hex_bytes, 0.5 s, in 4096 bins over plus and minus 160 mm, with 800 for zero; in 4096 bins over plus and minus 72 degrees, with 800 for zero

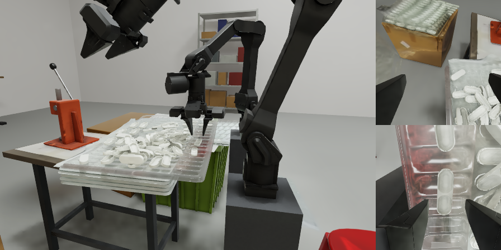R 35 221 743, 3 100 4, -97 2 25, 37. L -192 -29 496, -74 66 14, 18 -2 98, 86. Camera 339, 0 25 97, 100 0 0

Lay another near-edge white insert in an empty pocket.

8037FA8EF8027F080A914800800800800800800000
